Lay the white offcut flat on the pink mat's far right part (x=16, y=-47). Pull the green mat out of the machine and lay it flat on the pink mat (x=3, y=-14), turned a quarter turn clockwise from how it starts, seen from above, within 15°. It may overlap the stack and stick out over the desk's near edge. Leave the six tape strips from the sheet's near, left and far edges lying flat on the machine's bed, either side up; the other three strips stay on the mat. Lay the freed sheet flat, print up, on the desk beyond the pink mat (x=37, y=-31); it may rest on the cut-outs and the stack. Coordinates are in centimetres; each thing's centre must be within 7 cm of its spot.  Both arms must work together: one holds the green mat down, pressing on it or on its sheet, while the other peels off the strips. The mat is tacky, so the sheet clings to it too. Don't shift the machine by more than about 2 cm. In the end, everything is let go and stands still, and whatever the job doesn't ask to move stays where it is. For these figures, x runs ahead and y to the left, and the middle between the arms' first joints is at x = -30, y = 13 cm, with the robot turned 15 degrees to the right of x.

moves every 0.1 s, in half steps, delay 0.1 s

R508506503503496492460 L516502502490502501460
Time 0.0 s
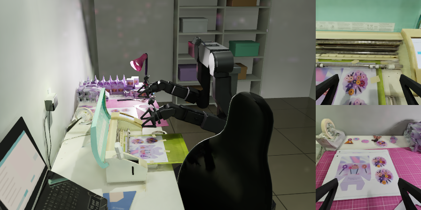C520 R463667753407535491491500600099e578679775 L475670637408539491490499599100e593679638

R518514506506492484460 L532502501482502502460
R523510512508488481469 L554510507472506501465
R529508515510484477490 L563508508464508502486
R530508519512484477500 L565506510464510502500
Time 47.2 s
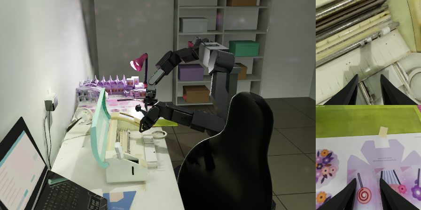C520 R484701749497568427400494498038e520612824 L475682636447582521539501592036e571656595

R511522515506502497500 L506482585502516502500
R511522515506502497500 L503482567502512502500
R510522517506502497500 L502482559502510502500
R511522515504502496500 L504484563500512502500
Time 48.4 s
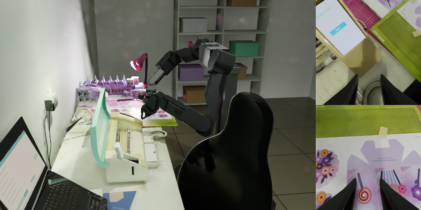C520 R484701749497568427400494499038e520612824 L477677674454582535562501579036e555661607

R510522517506502497500 L504502557498526500500
R510522517506502497500 L500514544498526498500
R510522517506502497500 L500520556500536498500
R510522517506502497500 L498522558498538498500
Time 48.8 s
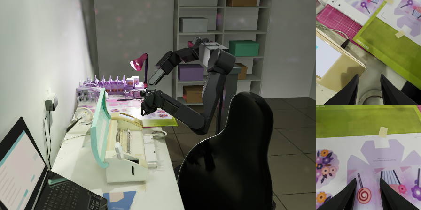C520 R484701749497568427400494499038e520612824 L477678684461581543576503565036e549658608

R510522517506502497500 L495522554498536498500
R510522517506502497500 L496522556498536498500
R510522517506502497500 L497524554498536498500
R510522517506502497500 L497522554500536498500e443474527
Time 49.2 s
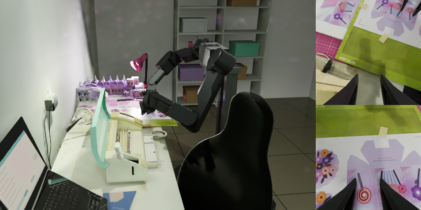C520 R484701749497568427400494499038e520612824 L477682698476582552593504537036e537654613

R510522517506502497500 L495524552498536498500
R510522517507502495500 L495524550496536498500
R510522517506502497500 L495524556498536496500
R510522517506502497500 L496524556498536496500
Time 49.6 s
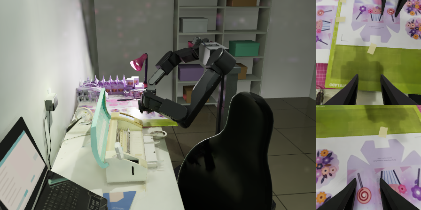C520 R484701749497568427400494499038e520612824 L477685709491582557600505509036e526648620

R510522517506502497500 L495524554496534498500
R510522517506502497500 L493524548496530498500
R510522517506500497500 L494524540496524498500
R510522517506500497500 L493522527496518498500
